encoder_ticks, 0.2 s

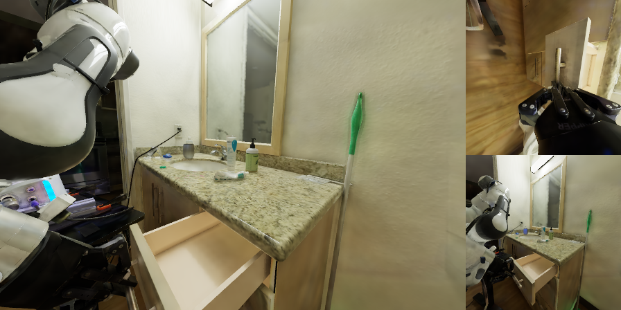R joints -61 49 -48 -120 88 107 -58, -34 -529 -81, 62 -16 -77, 71 -29 64, 13. Camera -176 -797 202, 91 39 -14, 40 -92 3
1349,2610,1502,679,3053,3263,1383,13

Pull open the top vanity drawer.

1377,2609,1475,668,3024,3301,1410,0
